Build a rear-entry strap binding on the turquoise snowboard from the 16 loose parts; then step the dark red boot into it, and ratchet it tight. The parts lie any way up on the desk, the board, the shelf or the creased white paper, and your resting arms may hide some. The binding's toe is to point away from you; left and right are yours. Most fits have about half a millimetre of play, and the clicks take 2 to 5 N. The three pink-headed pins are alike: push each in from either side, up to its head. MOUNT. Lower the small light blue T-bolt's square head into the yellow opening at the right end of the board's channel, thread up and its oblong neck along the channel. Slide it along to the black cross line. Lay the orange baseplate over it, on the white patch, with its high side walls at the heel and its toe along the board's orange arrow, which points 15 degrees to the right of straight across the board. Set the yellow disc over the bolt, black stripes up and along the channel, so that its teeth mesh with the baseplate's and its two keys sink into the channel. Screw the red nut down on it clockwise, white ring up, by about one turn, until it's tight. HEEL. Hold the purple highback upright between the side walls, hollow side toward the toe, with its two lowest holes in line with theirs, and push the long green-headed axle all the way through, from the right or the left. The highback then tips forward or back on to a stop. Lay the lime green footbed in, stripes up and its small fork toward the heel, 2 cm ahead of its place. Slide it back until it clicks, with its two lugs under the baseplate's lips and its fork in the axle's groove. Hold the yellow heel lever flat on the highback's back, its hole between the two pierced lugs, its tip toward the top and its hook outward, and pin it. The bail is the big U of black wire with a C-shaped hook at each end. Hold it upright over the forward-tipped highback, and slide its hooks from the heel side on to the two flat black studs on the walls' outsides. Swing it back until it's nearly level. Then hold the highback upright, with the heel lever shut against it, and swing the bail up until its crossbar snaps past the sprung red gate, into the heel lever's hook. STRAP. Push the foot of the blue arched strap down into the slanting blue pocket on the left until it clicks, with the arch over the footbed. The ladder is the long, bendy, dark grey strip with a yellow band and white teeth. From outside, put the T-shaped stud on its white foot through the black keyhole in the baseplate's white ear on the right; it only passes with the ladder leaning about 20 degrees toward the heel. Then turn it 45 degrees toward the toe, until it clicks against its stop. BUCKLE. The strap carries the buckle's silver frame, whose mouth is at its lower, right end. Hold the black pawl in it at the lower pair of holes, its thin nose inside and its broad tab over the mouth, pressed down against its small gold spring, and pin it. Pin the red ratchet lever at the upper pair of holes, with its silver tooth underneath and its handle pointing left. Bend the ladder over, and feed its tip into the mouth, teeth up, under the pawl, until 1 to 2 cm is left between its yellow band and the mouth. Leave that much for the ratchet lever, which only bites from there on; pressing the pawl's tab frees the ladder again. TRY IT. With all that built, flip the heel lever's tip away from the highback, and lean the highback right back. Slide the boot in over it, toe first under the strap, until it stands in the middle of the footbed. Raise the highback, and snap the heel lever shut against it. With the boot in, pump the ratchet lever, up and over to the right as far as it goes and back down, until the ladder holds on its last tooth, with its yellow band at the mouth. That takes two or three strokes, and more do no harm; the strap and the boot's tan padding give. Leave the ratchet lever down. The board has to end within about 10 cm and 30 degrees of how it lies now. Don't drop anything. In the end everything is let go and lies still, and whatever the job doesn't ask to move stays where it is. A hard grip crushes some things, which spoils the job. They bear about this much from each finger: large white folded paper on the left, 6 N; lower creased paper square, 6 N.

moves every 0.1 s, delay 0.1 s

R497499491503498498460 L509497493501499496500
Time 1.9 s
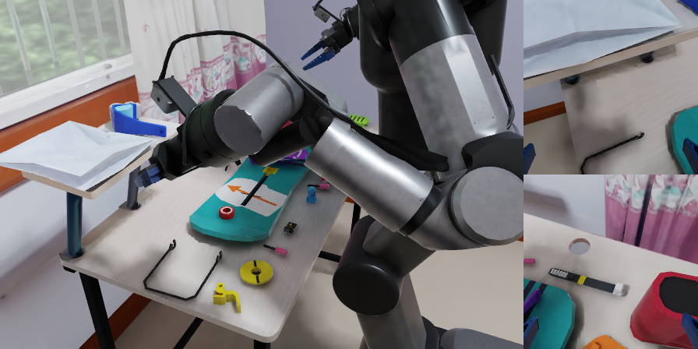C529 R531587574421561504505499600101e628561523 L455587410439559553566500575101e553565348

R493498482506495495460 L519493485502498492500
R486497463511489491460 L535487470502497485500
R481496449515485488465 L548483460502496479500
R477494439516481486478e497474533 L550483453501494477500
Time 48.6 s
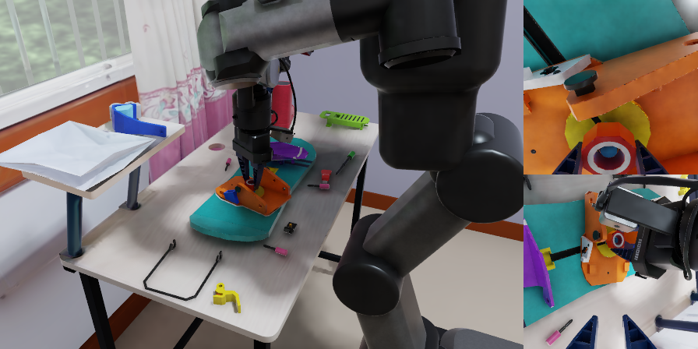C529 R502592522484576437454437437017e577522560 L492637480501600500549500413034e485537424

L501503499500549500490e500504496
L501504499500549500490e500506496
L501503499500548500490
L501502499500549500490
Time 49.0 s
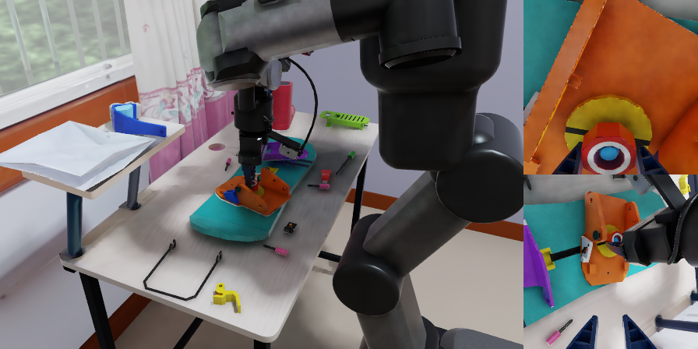C529 R502592522484576437454437437017e577522560 L491638480500600500475500403034e484537423

L501501498499550500490
L501501498499549500490
L501501498500549500490e498502494
L500501498500549500490e498503493
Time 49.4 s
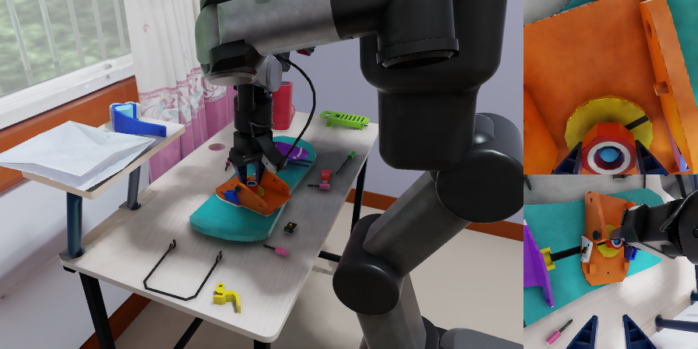C529 R502592522484576437454437437017e577522560 L492638480500600500414500449034e484535423

L501502498500548499490
L501502498500548500490
L500502498500549500490
L500501498499549500490
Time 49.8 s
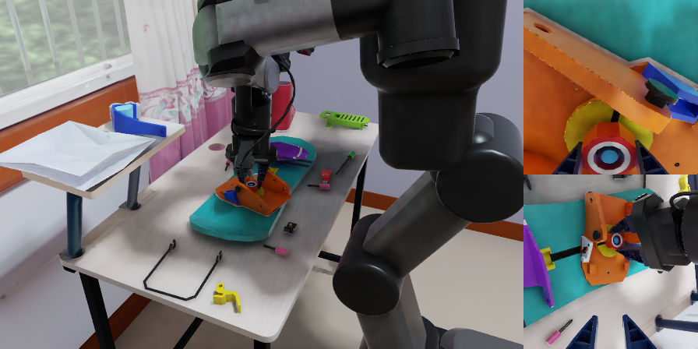C529 R502592522484576437454437437017e577522560 L492639480500600501403500523034e483535422

L499501498499548500490
L500503499500549500490e501505499
L500504499500549500490e502507499
L500503499500526500490
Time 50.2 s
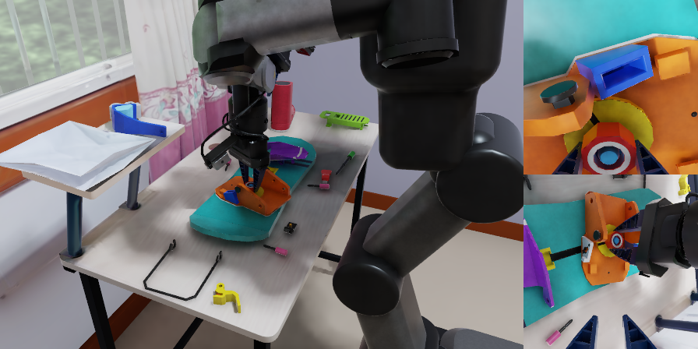C529 R502592522484576437454437437017e577522560 L492639480500600500447500585034e483535422

L499502499500504500490
L500500499
L500499499
L500500500
